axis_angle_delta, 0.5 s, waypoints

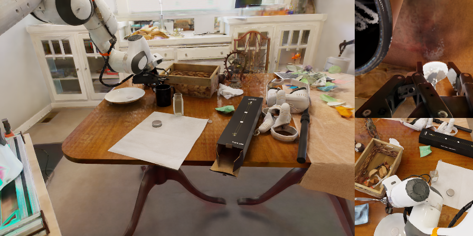R 744 358 33, 39 21 -90, -61 79 -8, 38. Camera 135 -682 470, 51 72 -46, 80 -60 -4

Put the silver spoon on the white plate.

position: -12.5 3.7 3.9; rotation: 0.83 -0.29 0.48 3.3; gripper: 0.0
